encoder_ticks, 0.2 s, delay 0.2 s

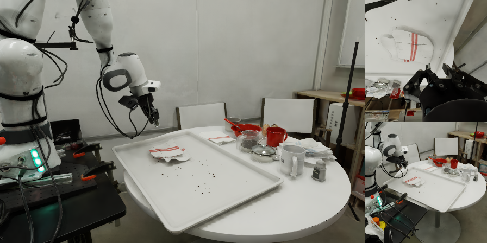R joints 16 19 6 -148 34 189 -16, 488 134 140, 32 8 -94, -6 100 6, 46. Camera 51 -807 451, 51 81 -29, 84 -54 -3
2234,2270,2118,363,2439,4198,1871,46

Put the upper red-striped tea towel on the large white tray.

2324,2208,2031,332,2441,4147,1896,46
